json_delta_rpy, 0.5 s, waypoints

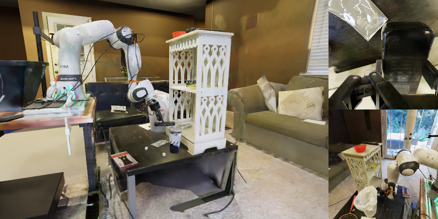R 573 40 136, 36 -16 -92, 33 94 -4, 53. Camera 184 -1166 517, 31 93 -21, 95 -32 0

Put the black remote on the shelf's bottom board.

{"arm": {"position": {"x": 112.4, "y": -103.9, "z": -2.4}, "rotation": {"roll": 1.1, "pitch": 0.5, "yaw": 8.7}, "grip": 0.17}}
